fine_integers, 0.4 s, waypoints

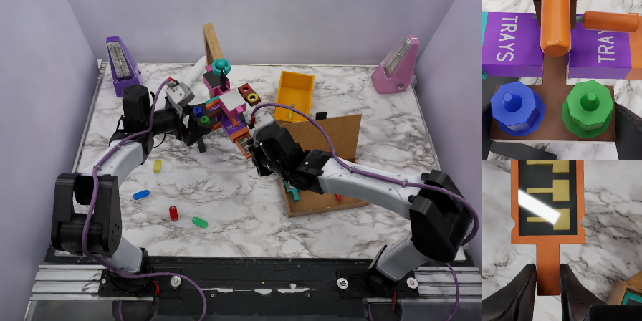R 298 4 128, 68 40 -62, 52 -85 2, 14. L 393 160 172, 53 -81 -26, -83 -55 1, 71. Camera -175 60 936, 50 -1 -87, 0 -100 1
29825,420,12821,-25390,-7305,-12486,1386,39302,15957,17234,18657,-9889,14248,7057

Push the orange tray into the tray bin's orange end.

30761,998,13273,-25263,-7290,-12553,54,39310,15954,17251,18667,-9883,14248,5772
